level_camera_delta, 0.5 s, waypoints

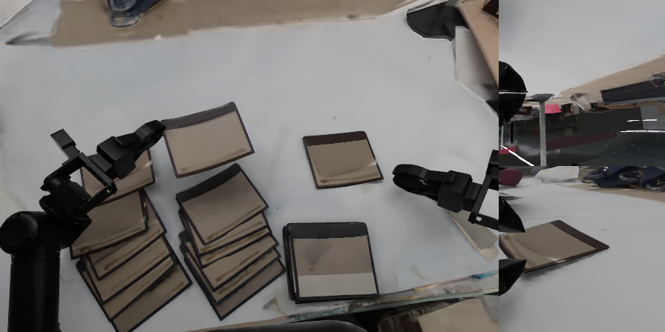R 370 660 310, -72 44 55, 38 90 -21, 29. L -212 577 393, 61 16 77, 20 -98 5, 3. Camera 720, 0 89 45, 100 0 0

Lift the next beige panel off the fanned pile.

R500500500500500500501 L563490493501503499497
